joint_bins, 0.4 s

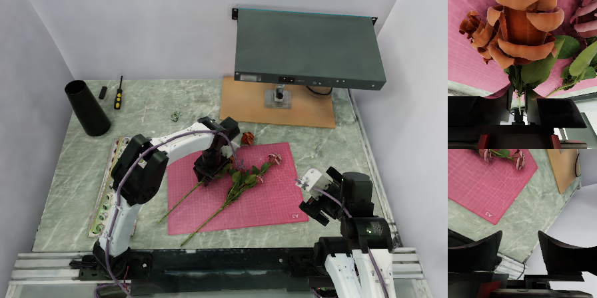R joints 0 24 34 -56 -9 -53, 164 -307 137, 70 15 -70, 63 -60 49, 86. L joints -43 125 96 -62 0 -2, 272 49 21, -1 2 -100, -65 -76 -1, 23. Camera -170 6 949, 52 -2 -85, -2 -100 1

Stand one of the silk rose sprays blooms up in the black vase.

128 128 128 128 128 128 255 130 118 134 115 126 128 0
